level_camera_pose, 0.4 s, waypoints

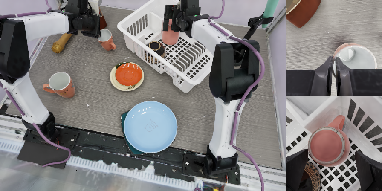R 148 606 644, -11 58 80, 99 9 7, 83. L -198 631 620, 24 70 67, 96 -5 -29, 6. Camera 715, 1 90 44, 100 -1 0
R537652411489558580599509507083 L451658405524570567596495471006

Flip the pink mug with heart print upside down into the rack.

R536642408488563577599512505083 L447651395528582551596478482000
